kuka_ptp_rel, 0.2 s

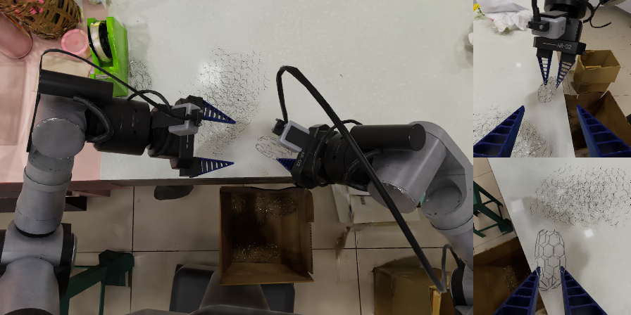R joints -39 -52 26 -120 -75 78 -107, 354 -73 77, 15 59 -80, 96 -29 -3, 30. L joints -26 31 1 -112 90 85 138, 347 34 155, 6 -91 -42, -100 -7 0, 75. Camera 213 12 804, 16 1 -99, 11 -99 1

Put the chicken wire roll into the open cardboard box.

R: PTP_REL {A1 -1.22, A2 -0.71, A3 -1.78, A4 4.07, A5 -7.57, A6 0.69, A7 -11.25}
R: GRIP(23.6)
L: GRIP(75.0)
